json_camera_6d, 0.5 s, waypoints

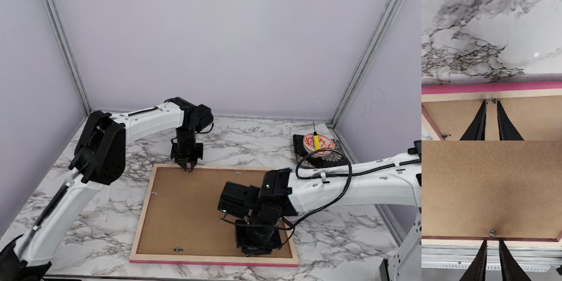R 102 280 599, -8 75 65, 100 6 5, 20. L -76 94 817, 0 73 69, 100 1 0, 18. Camera 640, 4 -76 -65
{"right": {"position": [0.102, 0.280, 0.599], "rotation": [0.005, -0.654, 0.756, 0.997, 0.060, 0.045], "gripper": 0.020}, "left": {"position": [-0.076, 0.094, 0.817], "rotation": [0.009, -0.689, 0.725, 1.000, 0.009, -0.004], "gripper": 0.018}}

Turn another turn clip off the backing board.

{"right": {"position": [0.103, 0.279, 0.600], "rotation": [0.003, -0.654, 0.757, 0.997, 0.057, 0.046], "gripper": 0.020}, "left": {"position": [-0.074, 0.088, 0.813], "rotation": [0.013, -0.700, 0.714, 1.000, 0.001, -0.018], "gripper": 0.020}}
